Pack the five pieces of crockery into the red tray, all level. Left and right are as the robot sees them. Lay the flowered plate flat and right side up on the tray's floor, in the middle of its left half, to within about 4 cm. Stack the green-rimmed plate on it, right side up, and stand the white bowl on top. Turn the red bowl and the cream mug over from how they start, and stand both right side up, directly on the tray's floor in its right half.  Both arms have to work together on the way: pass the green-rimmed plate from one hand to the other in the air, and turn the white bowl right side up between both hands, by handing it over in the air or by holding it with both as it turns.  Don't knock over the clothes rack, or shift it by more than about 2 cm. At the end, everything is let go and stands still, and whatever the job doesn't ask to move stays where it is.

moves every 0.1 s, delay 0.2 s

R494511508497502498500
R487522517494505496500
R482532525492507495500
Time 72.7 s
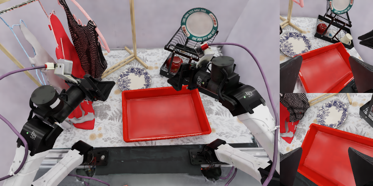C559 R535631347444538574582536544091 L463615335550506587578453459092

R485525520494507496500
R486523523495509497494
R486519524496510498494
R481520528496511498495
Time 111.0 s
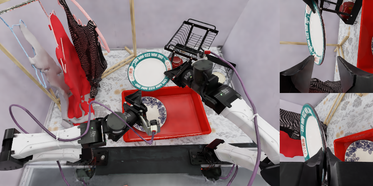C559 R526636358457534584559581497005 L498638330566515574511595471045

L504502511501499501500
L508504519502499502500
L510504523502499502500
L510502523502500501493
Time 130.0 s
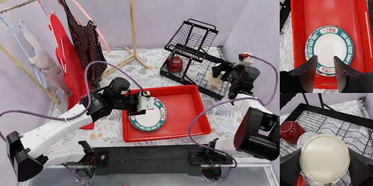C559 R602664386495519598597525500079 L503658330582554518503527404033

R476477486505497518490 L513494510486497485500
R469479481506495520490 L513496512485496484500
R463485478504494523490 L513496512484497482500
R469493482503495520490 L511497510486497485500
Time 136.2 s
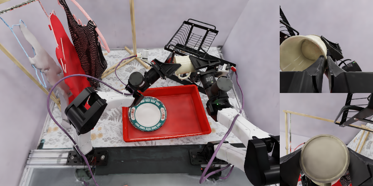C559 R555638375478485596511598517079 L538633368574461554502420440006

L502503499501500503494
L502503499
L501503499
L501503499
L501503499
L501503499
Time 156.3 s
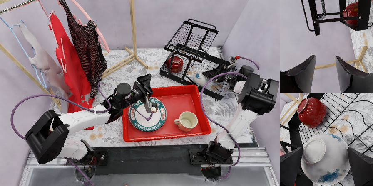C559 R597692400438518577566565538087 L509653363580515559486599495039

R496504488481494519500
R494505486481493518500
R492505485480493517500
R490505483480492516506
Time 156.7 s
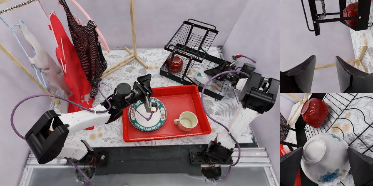C559 R598691401434518573557574534087 L509653363580515559486599495039

R487505479480492515500
R485505475481492515500
R483505470483493514500
R482505468484494513500
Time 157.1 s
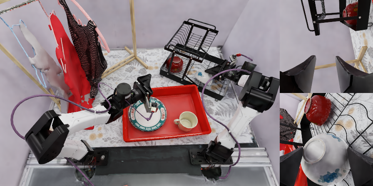C559 R598691400429520567550582528086 L509654363579515559486599495039

R485505473486496510500
R485504473487498509500
R486504473488500507500
R487503473488501506500
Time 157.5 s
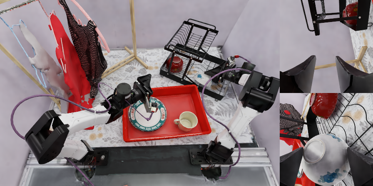C559 R595690396424519562542587525086 L509654363579515559486599495039

R490503478489502505500
R493503484491502504506
R495503487492502504500
R495503489492502503514
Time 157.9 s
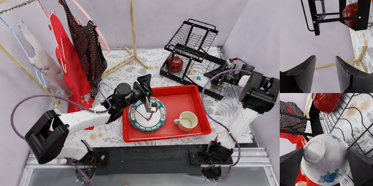C559 R593690392423519561540589523085 L509654363579515559486599495039

R496503489492502503507
R496503489493502503506
R497499492496501502500
R497498494497500501500
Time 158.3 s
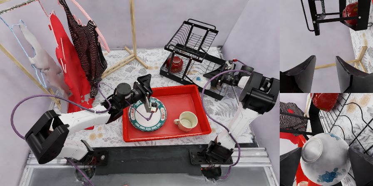C559 R593691391423520561538591518092 L509654363579515559486599495039

R498498495
R498496495498501502500
R498494494497502502500
R498492494497503503500
R498490494498503503500
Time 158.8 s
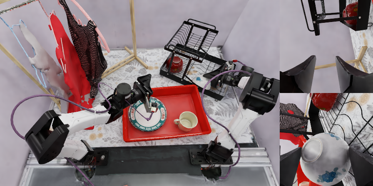C559 R592691390424521562538591516092 L509654363579515559486599495039

R499488495499503503500
R499486496499503503500
R499486497500501503500
R499487498
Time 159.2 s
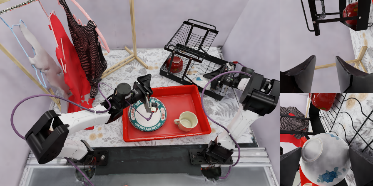C559 R592691389426522564537592510092 L509654363579515559486599495039

R500486499503499501500
R500487499504499501500
R500486499504499500500
R500486499504499500500
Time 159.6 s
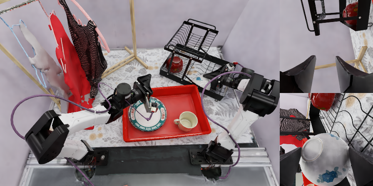C559 R592691389427523564536593508092 L509654363579515559486599495039

R500487500504499500500
R500487500504499500500
R500488501504499500500
R500489502504498500500
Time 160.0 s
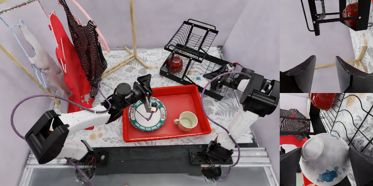C559 R592691388427523564535593507092 L509654363579515559486599495039

R500491502504498500500
R500494502503498500500
R500495502503499500500
R500495502503499500500
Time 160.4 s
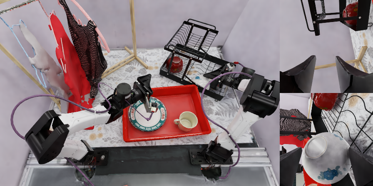C559 R591689388427522565535593508092 L509654363579515559486599495039

R501496502503499500500
R501497501
R501498501
hold
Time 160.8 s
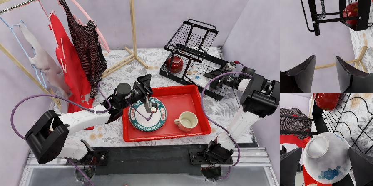C559 R591688388426521564535593510092 L509654363579515559486599495039

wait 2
R503499505
R505497509
R508496513
R509500515
R511505517495501501500
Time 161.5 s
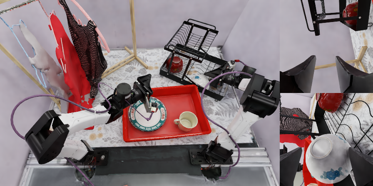C559 R592686390426519564535593514092 L509654363579515559486599495039

R511510518493502501500
R510508515492502498500
R507503510492502495500
R505495505493502490500
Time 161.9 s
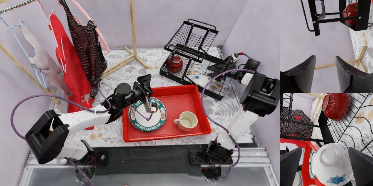C559 R596679396425517564536591519092 L509654363579515559486599495039

R505491503494503486500
R502489497495504481500
R499484492497505476500
R495480486499505472500
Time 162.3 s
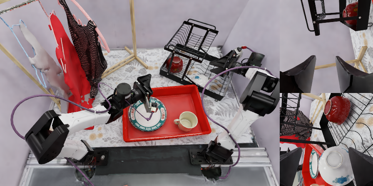C559 R597673398426521564541589519092 L509654363579515559486599495039

R493479484500504469500
R493484482500504467500
R495490482499504467500
R495502481498504467495
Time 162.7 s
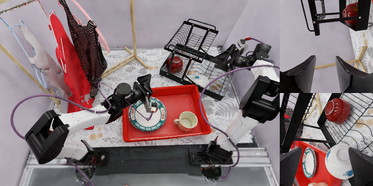C559 R595659394434534567562575523092 L509654363579515559486599495039

R495510481498504466495
R495518480498504466491
R494526478497504466494
R495532477496504466491
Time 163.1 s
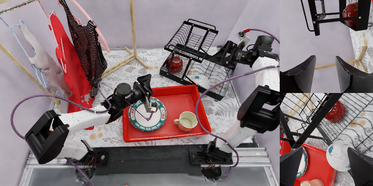C559 R590652390444545570578556527087 L509654363579515559486599495039

R497533479496505466494
R498531479496505465491
R500529479497505465494
R502526480498505465491
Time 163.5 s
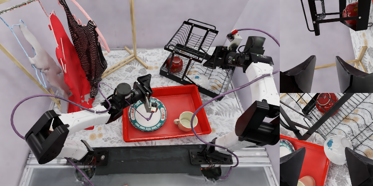C559 R584653383456555571590532530077 L509654363579515559486599495039

R504526480499506464494
R505525481499506464491
R505524482500507463494
R507521484501507463491
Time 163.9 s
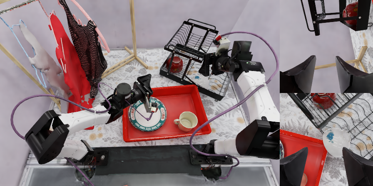C559 R577654376471562573594506533068 L509654363579515559486599495039

R508519484502508463494
R510517485503508463491
R510515486503509463494
R513516490504509462492
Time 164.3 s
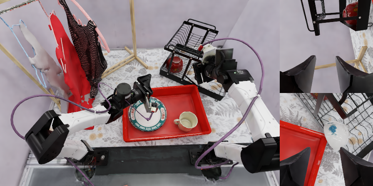C559 R570657368487565574591477536057 L509654363579515559486599495039

R515518494505509462500
R520522500506510461495
R522522505507510461500
R522520509508510461500
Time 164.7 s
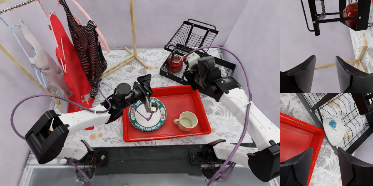C559 R566661365501564577582455537050 L509654363579515559486599495039

R520520511508510461500
R518521510508510461495
R517520509508509461495
R517516507509509463494
